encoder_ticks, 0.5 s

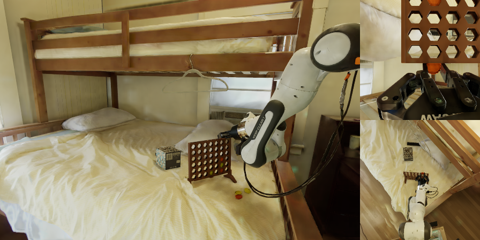R joints -3 29 -14 -133 0 226 7, 674 -208 351, 86 -30 -42, 32 95 -2, 30. Camera 178 591 628, 70 -68 -21, -69 -72 3
2009,2373,1885,536,2046,4619,2123,30

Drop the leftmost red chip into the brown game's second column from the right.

2009,2373,1885,536,2046,4620,2123,46
